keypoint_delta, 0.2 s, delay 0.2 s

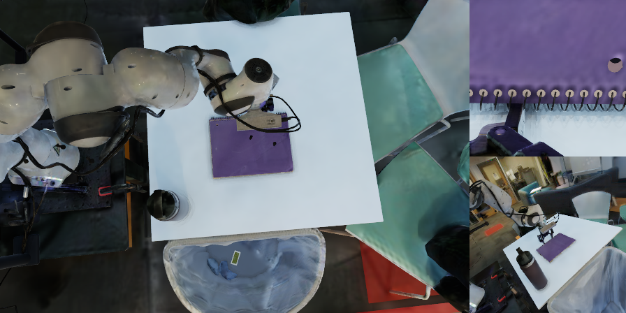R 54 1115 361, -1 100 -1, -100 -1 -9, 88. Camera 1116, 0 98 19, 100 0 0

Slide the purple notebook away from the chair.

R498498498499499503500500503
